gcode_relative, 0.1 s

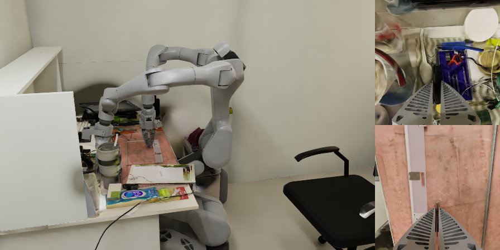R 123 -116 21, 1 -9 -100, 100 6 1, 4. L 386 140 22, 26 3 -97, 8 -100 0, 15. Base. Camera 59 1697 805, -8 -94 -34, -100 9 0

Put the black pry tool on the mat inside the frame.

T1 G91 G1 X2.6 Y1.6 Z0.1 A0.1 B-0.3 C0.1 S0.0
T2 G91 G1 X0.0 Y0.0 Z0.0 A0.0 B0.0 C0.0 S0.0
